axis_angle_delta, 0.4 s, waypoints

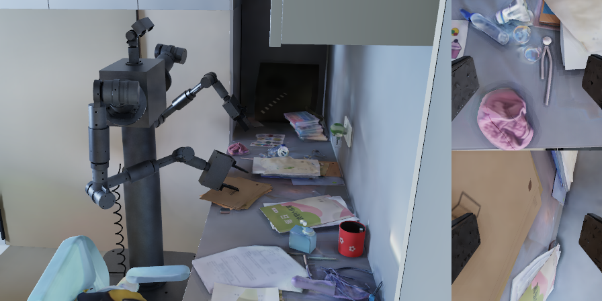R 379 -5 60, 79 38 -48, 43 21 88, 77. L 377 433 163, 59 -1 -81, -2 -100 0, 78. Camera 516 -1836 860, -10 93 -34, 99 11 0

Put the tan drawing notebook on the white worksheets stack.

right position: -1.5 -0.4 -0.2; rotation: -0.06 0.82 -0.56 0.8; gripper: 7.8
left position: 0.2 0.0 0.1
